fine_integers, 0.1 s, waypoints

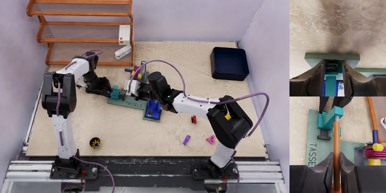R 338 56 126, 38 81 -44, 88 -17 45, 10. L 382 190 24, -6 -23 -97, 98 -18 -2, 30. Camera -154 12 966, 48 -1 -88, 0 -100 1
33835,5640,12622,-16453,-17913,-14436,970,38210,18975,2365,22977,19168,-2897,2954

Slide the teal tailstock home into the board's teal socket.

33771,5635,12713,-16400,-17902,-14454,0,37412,17188,2964,22989,18883,-2777,2946
